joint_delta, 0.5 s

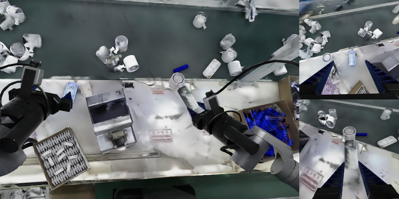R joints -6 -36 46 -113 5 44 -53, 347 -89 57, 67 33 -67, 45 -89 0, 45. L joints 6 91 -30 -109 20 11 28, 379 411 152, 68 -15 -72, -21 -98 0, 103. Camera 144 212 824, 28 -16 -95, -5 -99 15

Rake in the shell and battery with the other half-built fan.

R479486558509482457458455 L500500500500500500500501
